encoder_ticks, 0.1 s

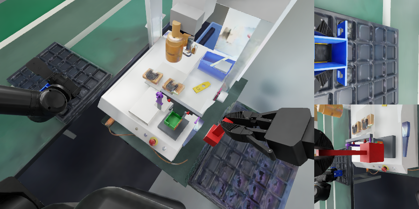R joints 61 -106 -110 -128 65 -73 -11, 324 -135 355, 27 63 -73, -92 39 -1, 10. L joints 45 123 8 -124 157 -54 64, 415 535 78, 22 68 -70, 95 -31 0, 50. Camera 160 -9 711, 42 12 -90, 26 -96 0
2744,845,797,589,2785,1217,1928,10,2560,3448,2137,640,3839,1433,2779,50

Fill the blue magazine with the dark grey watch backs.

2744,845,797,589,2785,1217,1928,0,2565,3446,2134,635,3837,1426,2778,38
